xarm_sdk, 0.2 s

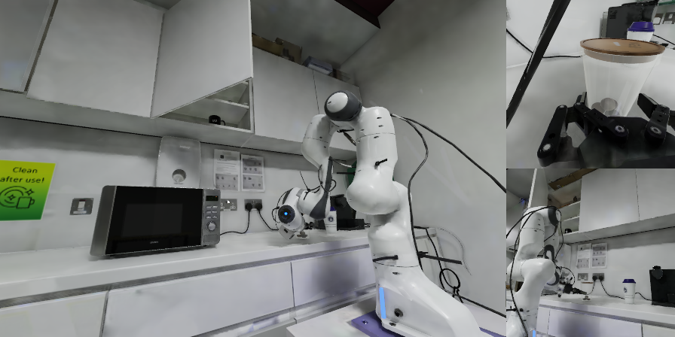R 457 -33 51, 66 -71 -24, -73 -68 2, 88. Camera -367 600 134, 89 -38 25, -39 -92 -3
arm.set_servo_cartesian([457.4, -33.4, 50.7, 175.2, -75.9, -42.1])
arm.set_gripper_position(850)

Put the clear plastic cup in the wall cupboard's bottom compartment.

arm.set_servo_cartesian([471.1, -41.5, 42.0, 179.8, -75.2, -46.5])
